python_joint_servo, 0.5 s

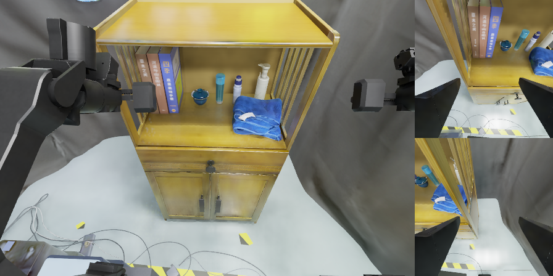R joints 1 80 108 -68 0 1, 348 -299 449, 77 1 -64, 1 -100 -1, 86. L joints -4 76 98 -60 -1 -5, 351 285 432, 79 -3 -61, 0 -100 5, 86. Camera -45 71 719, 69 3 -72, 4 -100 0
right.servo_j([0.019, 1.402, 1.887, -1.185, 0.005, 0.010])
right.gripper.move(0.086)
left.servo_j([-0.062, 1.329, 1.711, -1.043, -0.016, -0.083])
left.gripper.move(0.086)

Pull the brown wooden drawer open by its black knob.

left.servo_j([-0.231, 1.201, 1.142, -0.637, 0.035, -0.366])
left.gripper.move(0.076)
